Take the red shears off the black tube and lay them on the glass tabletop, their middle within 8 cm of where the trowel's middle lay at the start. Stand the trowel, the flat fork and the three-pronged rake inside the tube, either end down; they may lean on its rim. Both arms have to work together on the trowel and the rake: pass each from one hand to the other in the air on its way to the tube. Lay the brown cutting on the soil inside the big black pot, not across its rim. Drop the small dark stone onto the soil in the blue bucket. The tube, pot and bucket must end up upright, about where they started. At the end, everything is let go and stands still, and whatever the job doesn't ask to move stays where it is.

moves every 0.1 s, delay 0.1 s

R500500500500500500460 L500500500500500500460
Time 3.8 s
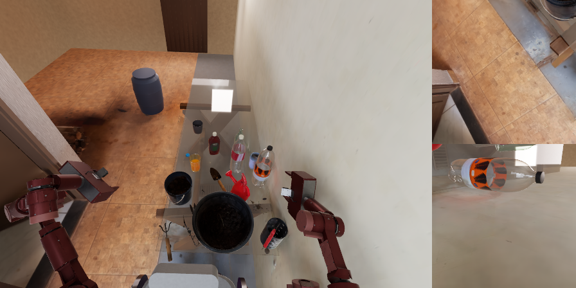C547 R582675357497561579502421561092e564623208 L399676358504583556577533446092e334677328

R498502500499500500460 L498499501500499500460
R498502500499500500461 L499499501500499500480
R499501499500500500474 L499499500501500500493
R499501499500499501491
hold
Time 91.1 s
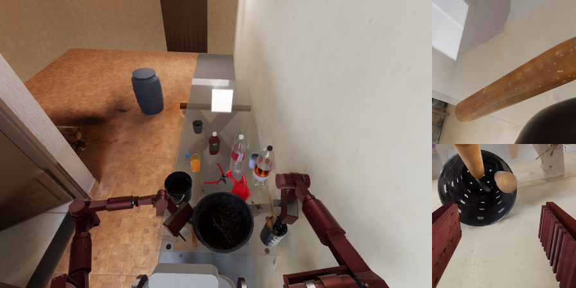C547 R586720347503600509520491598045e569608258 L477789345543584468559500581089e357720345

L496500496
L496500496
L497500496
L498500497
L497500497
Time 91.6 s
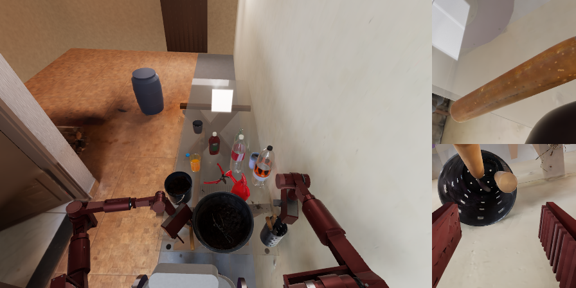C547 R586720347503600509520491598045e569608258 L475789343543584468559500581089e354720344

L497500497
L498501498
L498501498
L498500498
L499500498e499507498
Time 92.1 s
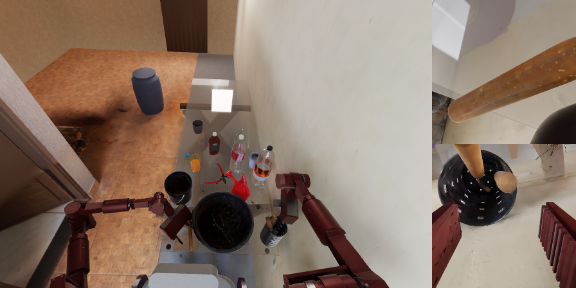C547 R586720347503600509520491598045e569608258 L474789341543584468559500581089e353720343

L499500498e499507498
L499501497
L499500498
L498500498
L498500498
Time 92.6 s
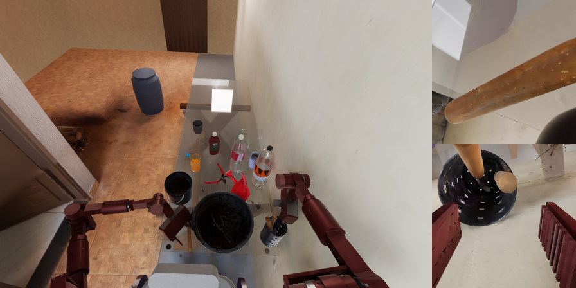C547 R586720347503600509520491598045e569608258 L473790340543584468559500581089e352722342

L498500499
L499500499
L499500498
L499500498e499507498
Le500507498
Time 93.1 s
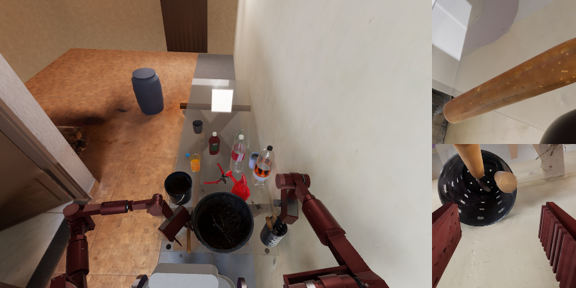C547 R586720347503600509520491598045e569608258 L472790339543585468559500581089e351722341

hold
hold
hold
L500500500500500500491
L500500500500500500491
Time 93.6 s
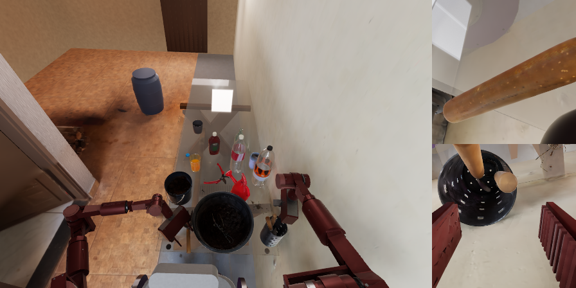C547 R586720347503600509520491598045e569608258 L472790339543584468559500581087e351724341

L500500500500500500482
L500500500500500500482
L500500500500500500482
L500500500500500500482
L500500500500500500482
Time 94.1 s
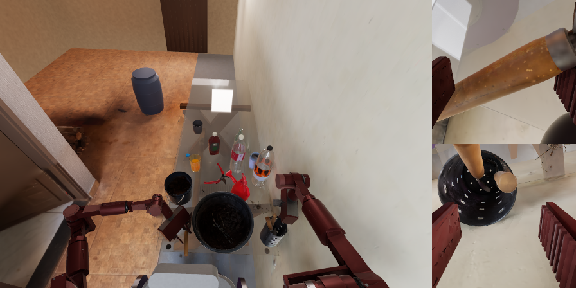C547 R586720347503600509520491598045e569608258 L472790339543584468559500581056e351724341

L500500500500500500482
L500500500500500500482
L500500500500500500482
L500500500500500500482
L500500500500500500483
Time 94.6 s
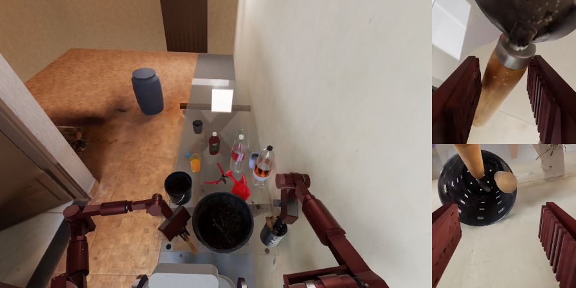C547 R586720347503600509520491598045e569608258 L472789339544584468559500581024e351724341

L500500500500500500485
L500500500500500500487
L500500500500500500491
L500500500500500500491
L500500500500500500491
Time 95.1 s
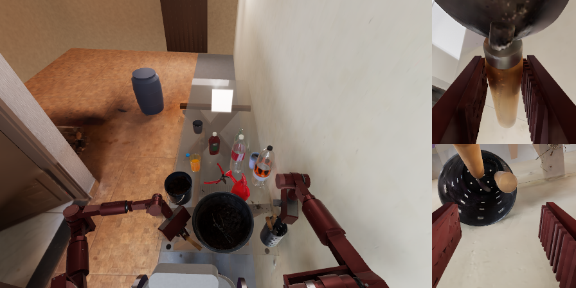C547 R586720347503600509520491598045e569608258 L472789339544584468559500581019e351723341

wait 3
L495492502499501500490e498498500
L484471504497505499490e493494497
L473447503496511496490e488491495
L468431499495514493490e485489493
L469433495495513492490e486490493
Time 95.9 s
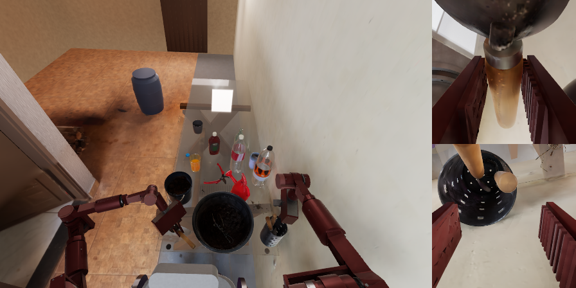C547 R586720347503600509520491598045e569608258 L463774340542581459569501573019e348721340

L479453495497510493490e491493495
L492481498499504497490e497497498
L499497500
hold
hold
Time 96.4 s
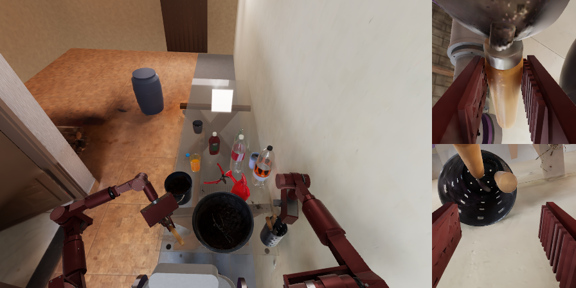C547 R586720347503600509520491598045e569608258 L456758339543576452576498565019e344719338

hold
L507488508498495497490e501501500
L522457528492484490490e503503502
L534420551484474482490e506505504
L531391566477470476490e508506505
L516381570473471473490e508507504
L500394560475478475490e507508503
